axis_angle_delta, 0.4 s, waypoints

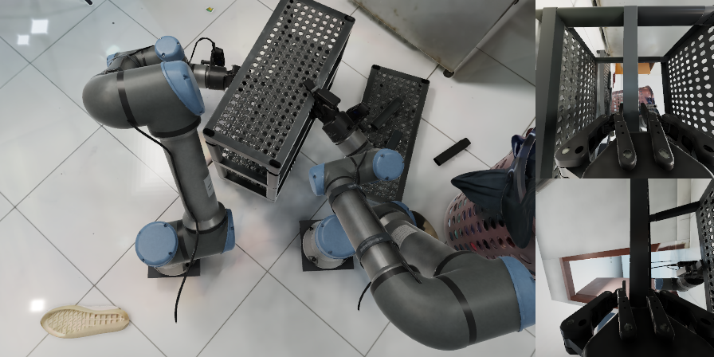R 383 -166 388, 71 62 34, 18 31 -93, 28. L 510 -54 195, -15 -99 0, 0 0 100, 36. Camera -123 -33 1273, 28 -3 -96, -4 -100 1

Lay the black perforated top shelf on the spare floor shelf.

right position: 0.0 0.0 1.1; rotation: -1.00 0.05 -0.01 0.5; gripper: 0.0
left gripper: 0.0
